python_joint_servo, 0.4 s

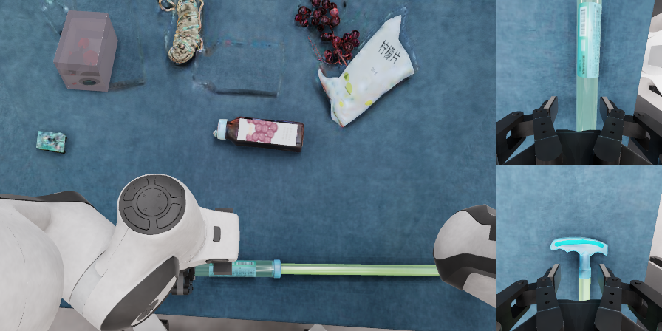R joints -15 -5 -21 -170 -10 166 14, 266 -431 55, 0 -1 -100, -100 -6 0, 45. L joints -11 -4 -32 -172 -9 169 8, 239 54 44, 1 0 -100, -100 -6 -1, 51. Camera 101 -56 843, 37 3 -93, 7 -100 0
right.servo_j([-0.265, -0.086, -0.372, -2.972, -0.169, 2.897, 0.251])
right.gripper.move(0.045)
left.servo_j([-0.192, -0.068, -0.550, -3.000, -0.154, 2.942, 0.132])
left.gripper.move(0.051)

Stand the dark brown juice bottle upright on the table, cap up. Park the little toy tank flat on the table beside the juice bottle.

right.servo_j([-0.279, -0.302, -0.138, -2.999, -0.335, 2.719, 0.646])
right.gripper.move(0.068)
left.servo_j([-0.219, -0.273, -0.430, -3.010, -0.288, 2.743, 0.393])
left.gripper.move(0.062)
